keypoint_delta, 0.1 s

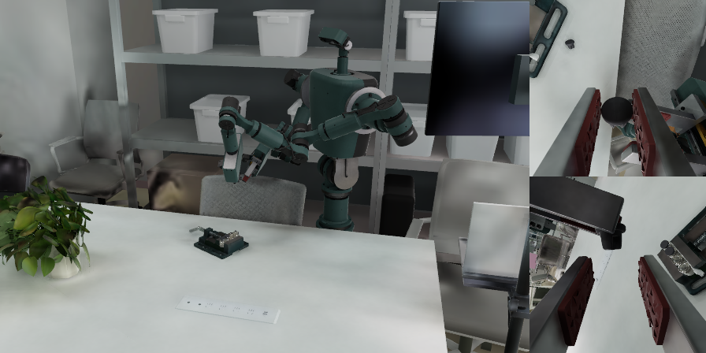R -64 626 1719, -44 43 -79, -27 78 57, 25. L -98 618 1696, 6 83 56, 10 -56 82, 18. Camera 870, 0 34 94, 100 0 0

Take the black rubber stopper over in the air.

R500500500501497497499503503 L501501497497505494499497505
